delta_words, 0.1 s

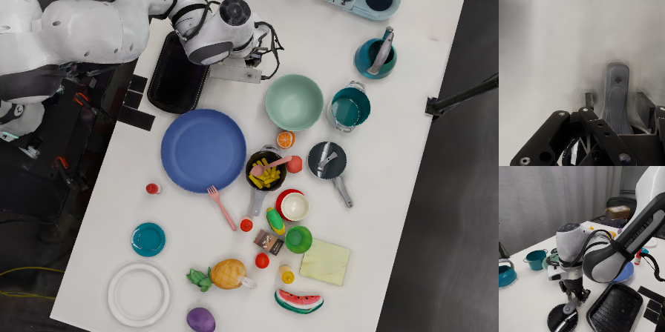R -25 1177 427, 0 100 0, -99 0 14, 51. Camera 1189, 1 99 10, 100 -1 0

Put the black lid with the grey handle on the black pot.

R left 1 tipaway 0 close 4
